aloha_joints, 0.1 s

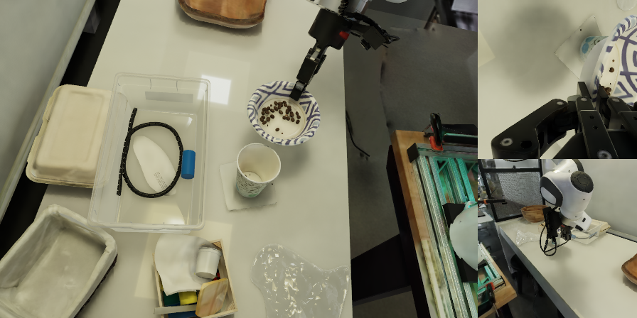R joints -40 18 -9 -125 46 117 -52, 418 -273 147, 30 57 -76, 37 67 64, 11. Camera 631 216 751, -13 -46 -88, -99 -1 15
[-0.698, 0.320, -0.156, -2.177, 0.804, 2.039, -0.904, 0.12]

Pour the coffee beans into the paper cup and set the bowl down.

[-0.559, 0.110, -0.150, -2.321, 0.622, 2.220, -0.656, 0.12]
